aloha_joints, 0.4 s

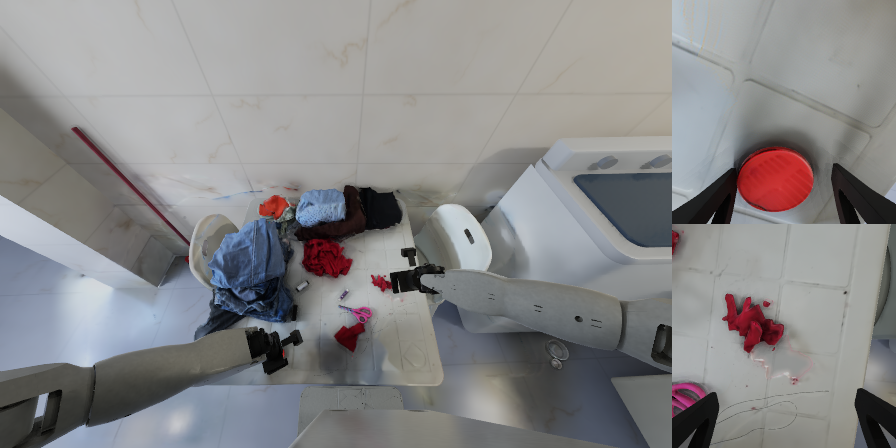R joints -46 -52 90 103 -104 -21 -49, 482 -177 153, 37 6 -93, 14 -99 -1, 89. L joints 30 60 -93 -100 36 42 4, 265 271 16, -1 -8 -100, -90 -44 4, 63. Torso joints -135. Base. Camera 161 61 930, 59 1 -81, 0 -100 -1
[0.516, 1.053, -1.616, -1.742, 0.632, 0.740, 0.076, 0.70, -0.805, -0.914, 1.571, 1.803, -1.820, -0.364, -0.849, 0.99, -0.135, 0.000, 0.000, 0.000]

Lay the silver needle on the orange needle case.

[0.519, 1.059, -1.614, -1.750, 0.625, 0.741, 0.054, 0.71, -0.805, -0.914, 1.571, 1.803, -1.820, -0.364, -0.849, 1.00, -0.135, 0.000, 0.000, 0.000]
